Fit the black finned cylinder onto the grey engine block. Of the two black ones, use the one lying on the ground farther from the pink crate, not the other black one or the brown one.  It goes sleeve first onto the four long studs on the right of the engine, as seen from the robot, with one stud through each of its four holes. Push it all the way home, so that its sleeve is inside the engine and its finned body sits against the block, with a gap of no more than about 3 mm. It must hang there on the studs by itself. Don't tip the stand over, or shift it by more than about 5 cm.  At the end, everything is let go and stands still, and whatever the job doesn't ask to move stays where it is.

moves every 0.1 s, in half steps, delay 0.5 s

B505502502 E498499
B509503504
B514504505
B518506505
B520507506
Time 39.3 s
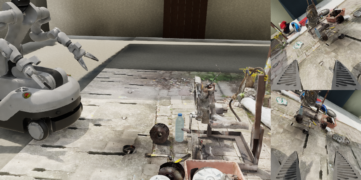C520 R360650676572563472498461408119e220599720 L416648803574561473441541430119e291592880 E500536

B521508507
B521508507
B521508507
B521508507
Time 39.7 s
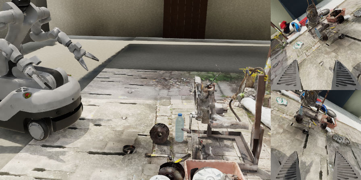C520 R362650675572563472498461408119e222599720 L417648803574561473441541430119e292592880 E500536

B522508507
B522508507
B522508506
B522508507
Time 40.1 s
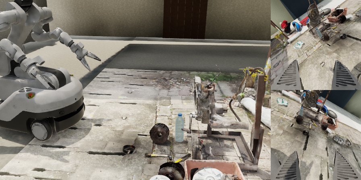C520 R368650676573563473499461408119e227599718 L422648804575561474442541429119e296592879 E500536

B521508506
B521508507
B521508507
B521508507
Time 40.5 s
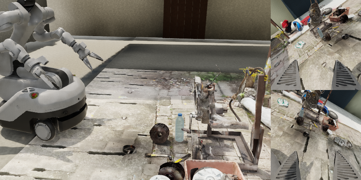C520 R375650676573563474501461408119e233599717 L426648805575561475443541428119e299592878 E500536

B521508506
B521508506
B521508506
B521508507
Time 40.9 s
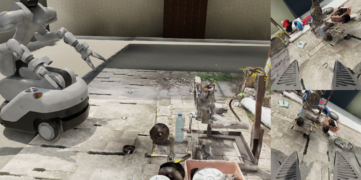C520 R381650676573563475502461408119e239599715 L431648806575561476444541428119e303592878 E500536

B522507507
B522507507
B522507507
B522508506
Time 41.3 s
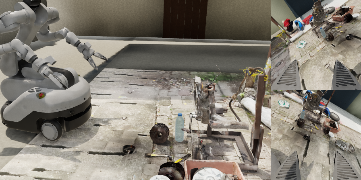C520 R387650677574563476503461408119e245599714 L436648807576561477445541427119e307592877 E500536

B521508506
B521508506
B521508507
B521508507
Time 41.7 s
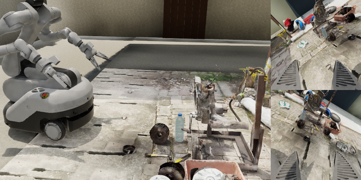C520 R394650677574563477504461408119e250599712 L440648808576561478446541426119e310592877 E500536

B521508507
B522508507
B522508507
B522508506
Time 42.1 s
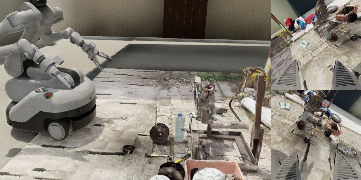C520 R400650678574563478506461408119e256599711 L445648810576561479447541426119e314592876 E500536

B522508506
B521508507
B521508507
B521508507
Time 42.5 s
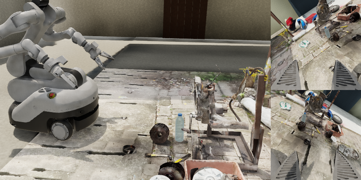C520 R406650679575563479507461408119e262599710 L449648811577561480448541425119e317592876 E500536

B521508507
B522507506
B522507506
B522507506
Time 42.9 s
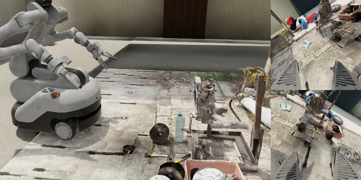C520 R412650680575563480508461408119e268599709 L454648812577561481449541424119e321592876 E500536

B522508507
B521508507
B521508507
B521508507
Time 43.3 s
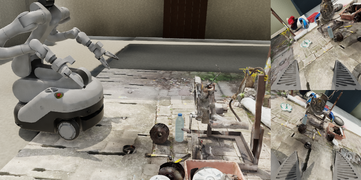C520 R419650681575563481509461408119e274599708 L458648814577561482450541423119e325592875 E500536

B521508506
B522508506
B522508506
B522508507
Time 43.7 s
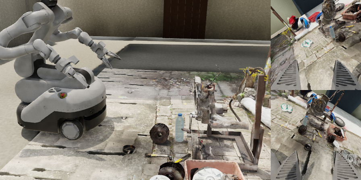C520 R425650682575563482511461408119e280599707 L463648815577561483451541423119e329592875 E500536

B522508507
B522507507
B521507507
B521507507
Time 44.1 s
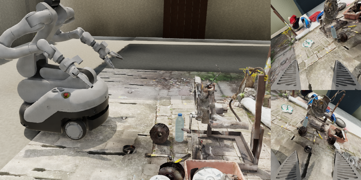C520 R431650683576563483512461409119e286599706 L467648817577561484452541422119e332592875 E500536

B521508507
B521508506
B522508506
B522508506
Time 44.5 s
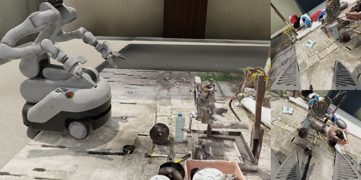C520 R437650684576563484513461409119e292599705 L472648819578561485453541422119e336592875 E500536

B522508507
B522508507
B522507507
B522507507
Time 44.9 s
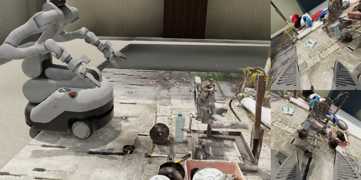C520 R444650685576563485514461409119e298599705 L476648820578561486454541421119e339592874 E500536

B522507506
B521508507
B521508507
B521508507
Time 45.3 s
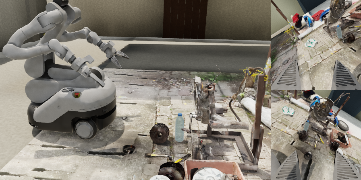C520 R450650687576563486515461409119e304599704 L481648822578561487455541420119e343592874 E500536

B521508507
B522507506
B522507506
B522507506
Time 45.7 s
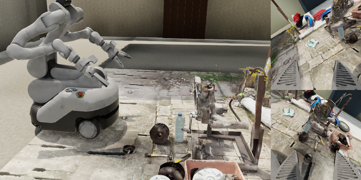C520 R456650688576563487517461409119e310599703 L485648824578561488456541420119e347592874 E500536

B522508506
B522508507
B522508507
B522508507
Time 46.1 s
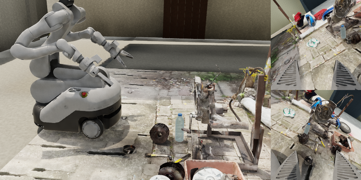C520 R462650690577563488518461410119e316599703 L489648826578561490457541419119e350592874 E500536

B522508507
B522507507
B521507507
B521507506
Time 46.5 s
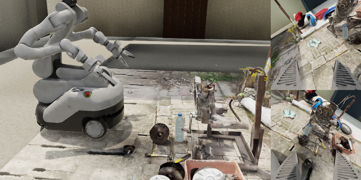C520 R468650691577563489519461410119e321599703 L494648828578561490458541419119e354592874 E500536

B521507506
B522508507
B522508507
B522508507
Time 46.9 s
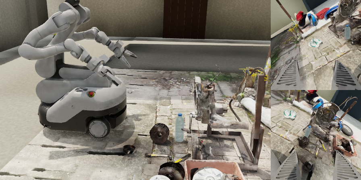C520 R475650693577563490520461410119e328599702 L498648830579561492460541418119e358592875 E500536

B522508507
B522507506
B522507506
B522507506
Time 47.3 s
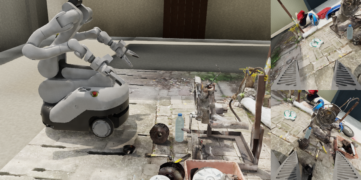C520 R480650694577563491521461410119e333599702 L502648832579561493461541417119e362592875 E500536

B522508507
B522508507
B522508507
B522508507
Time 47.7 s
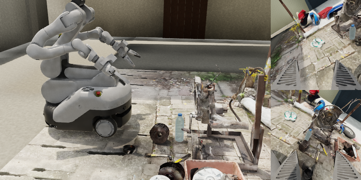C520 R487650696577563492523461411119e340599702 L506648834579561494462541417119e365592875 E500536

B521507506
B521507506
B521507506
B522507507
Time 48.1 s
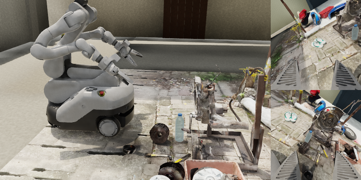C520 R493650698577563493524461411119e345599702 L511648836579561495463541416119e369592875 E500536

B522508507
B522508507
B522508507
B522507507
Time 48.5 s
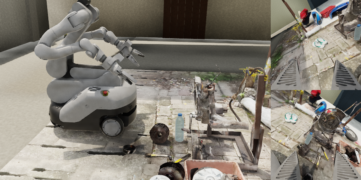C520 R499650700577563494525461411119e351599702 L515648838579561496464541416119e373592876 E500536

B522507506
B522507506
B522507506
B522507507
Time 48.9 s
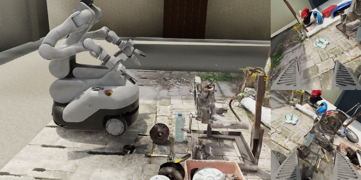C520 R505650702577563495526461412119e357599702 L519648841579561497465541416119e376592876 E500536

B522508507
B522508507
B522508507
B522507507
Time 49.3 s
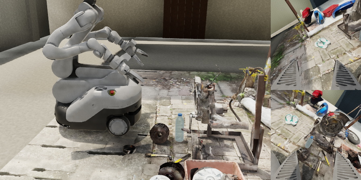C520 R511650704577563496527461412119e363599702 L523648843579561498466541415119e380592876 E500536

B522507506
B522507506
B522507506
B522507507
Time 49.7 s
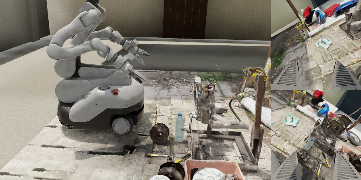C520 R517650707578563497529461412119e369599702 L527648845579561499467541415119e384592877 E500536

B522508507
B522508507
B522508507
B522507506
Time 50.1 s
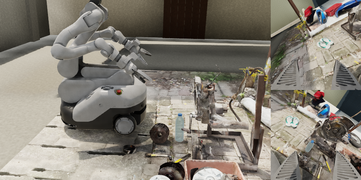C520 R523650709578563498530461413119e375599703 L531648848579561500469541414119e387592877 E500536

B517506505
B512504503
B507503501
hold
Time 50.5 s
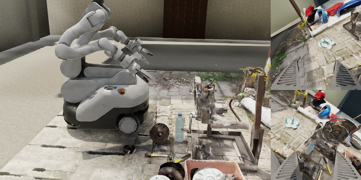C520 R528650711578563499531461413119e381599703 L535648850579561501470541414119e391592878 E500536

hold
hold
hold
R502502500498498500490
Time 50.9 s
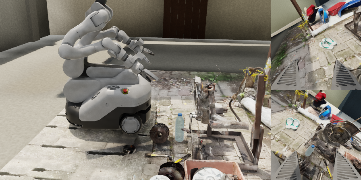C520 R533650713578563500532461413119e386599704 L539648852579561502471541413119e394592878 E500536

R504504498498494502490
R508510496494488504500
R512512496492484504500
R516518496490480506500
R518520496488476506500
R516514498490480504500
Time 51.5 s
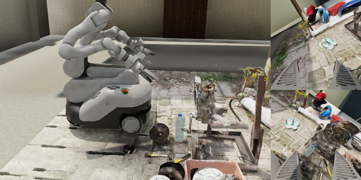C520 R533650713577564500533461414110e387599703 L539648852579561502471541413119e394592879 E500536

R516516498492480506500
R518518496490478506500
R520518494488476506500
R518518496488476506500
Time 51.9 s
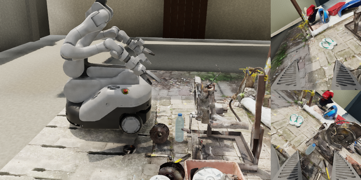C520 R535654711574567505544457421108e391599695 L539648852579561502471541413119e394592879 E500536

R520520494488476506500
R518518494488476506500
R518518494488476506500
R518520494488476508500
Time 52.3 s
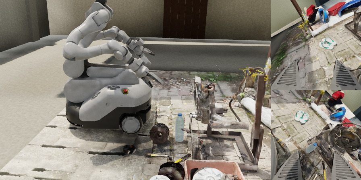C520 R538658710570571511557455431108e398598685 L539648852579561502471541413119e394592879 E500536

R520518494488476508500
R522516494488476506500
R522516494488476506500
R518516492488476506500
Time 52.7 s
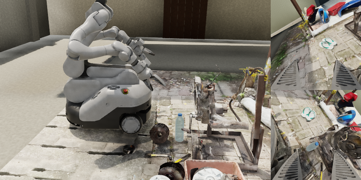C520 R541662709564575516569453446108e406595676 L539648852579561502471541413119e394592879 E500536

R518518494488476506500
R518522494488474506500
R520518494488476506500
R520516494488476506500
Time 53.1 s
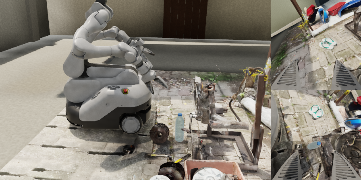C520 R544667707556580519580453462108e415592668 L539648852579561502471541413119e394592879 E500536

R520516492488476508500
R522514492488476506500e550498491
R526512490488476504500e546508497
R530510492488476504500
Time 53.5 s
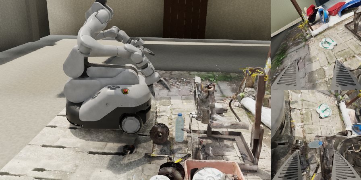C520 R547671705549585521587455479108e425588663 L539648852579561502471541413119e394592879 E500536

R532506488488478504500
R532504486488478502500e544518505
R530508490488476502500e536538518
R524510500490478504500
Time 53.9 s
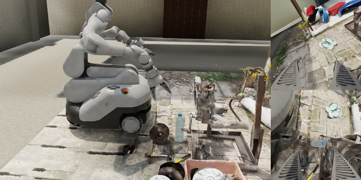C520 R548677704539589521592460498108e435585660 L539648852579561502471541413119e394592879 E500536

R526508500490478502500
R524510498488476502500
R516514498488476504500e534528520
R516514500490478502500e532526518
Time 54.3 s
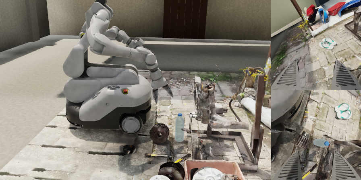C520 R550682702531593519593466516108e444586659 L539648852579561502471541413119e394592879 E500536

R508520504492480504500
R504520504490480506500
R510510502492486502500
R510510504494484502500
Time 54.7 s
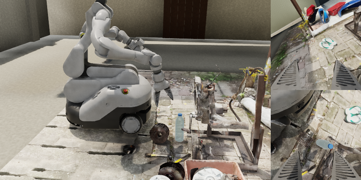C520 R551687702523596516590473534108e451592662 L539648852579561502471541413119e394592879 E500536

R500522502492480504500e530500506
R502524502490478504500e534500508
R514508496492486500500
R512510500492486502500
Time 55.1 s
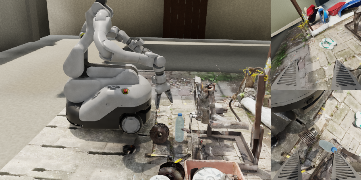C520 R551692702517598512586479547108e456596666 L539648852579561502471541413119e394592879 E500536

R500520500490482506500
R502522504490478506500e536502512
R506514504492484502500e530492504
R516508498492486500500
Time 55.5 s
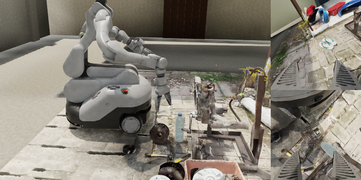C520 R550697702512599509580485559108e461597667 L539648852579561502471541413119e394592879 E500536

R510516496490482504500
R502524502490478506500
R504514504494484502500
R502514504494486502500e524492506
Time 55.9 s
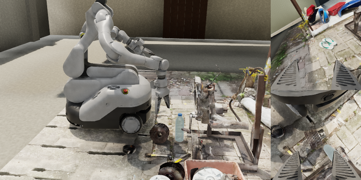C520 R548702703507600504572493569108e466599670 L539648852579561502471541413119e394592879 E500536

R500520500492484504500e530492506
R514510496492486502500
R512508500492486502500
R504512502494488502500
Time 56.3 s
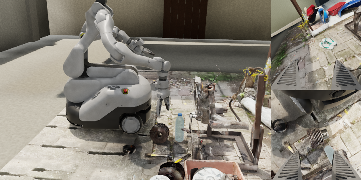C520 R549706703504600498564499577108e471600673 L539648852579561502471541413119e394592879 E500536

R502512502496490502500
R502512500494490504500e522492506
R502510502494490504500e524488504
R516500504496492500500
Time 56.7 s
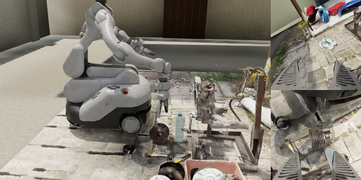C520 R548710703501600493556505583108e475600675 L539648852579561502471541413119e394592879 E500536

R510502504498492500500
R502506500498492500500
R502508500496492500500
R502506500496494502500e516490500
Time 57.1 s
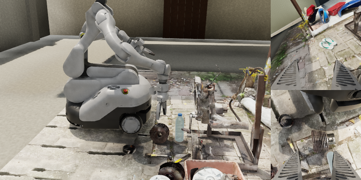C520 R546714703498599489549511587108e478601677 L539648852579561502471541413119e394592879 E500536

R502504502498494502500e518486500
R516498500498496498500
R508502500498496500500
R502506500496494502500
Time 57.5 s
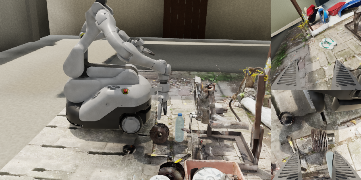C520 R547715703498599487544512589108e481600678 L539648852579561502471541413119e394592879 E500536

R502508500496494502500
R502506500498494500500e514492502
R502506498498494500500e516488500
R512500498496494500500
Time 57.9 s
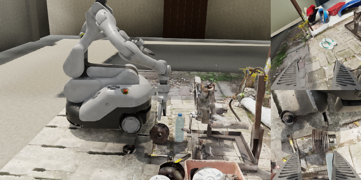C520 R547716703497599485541515590108e483599679 L539648852579561502471541413119e394592879 E500536

R510500502
R504500502
hold
hold
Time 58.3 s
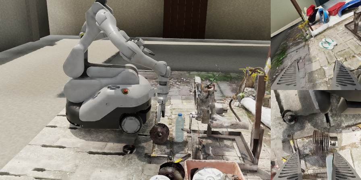C520 R545719703496598483536518592108e485599680 L539648852579561502471541413119e394592879 E500536

hold
hold
hold
R500506502
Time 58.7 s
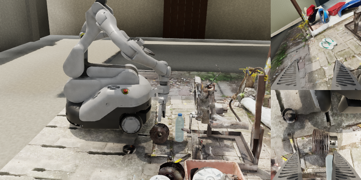C520 R547719704497598481535519592108e487599681 L539648852579561502471541413119e394592879 E500536

R498512506
R496522510500502502500
R494528510498502504500
R494528510
R496520510e512500512
R494520506e512498508
R508514506500504500500
R506516506
